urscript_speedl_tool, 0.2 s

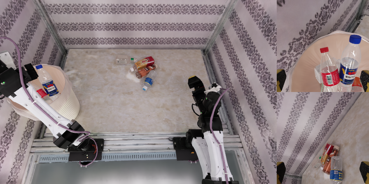R 311 687 446, -8 18 98, 51 85 -11, 93. L -501 537 378, -52 63 58, 80 13 58, 92. Camera 950, 2 87 49, 100 -2 0

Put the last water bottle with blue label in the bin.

speedl(in_tool([0.000, 0.000, 0.000, 0.00, 0.00, 0.00]), a=5) # right
rq_move(0) # right
speedl(in_tool([-0.006, -0.028, 0.006, 0.08, -0.03, 0.00]), a=5) # left
rq_move(0) # left
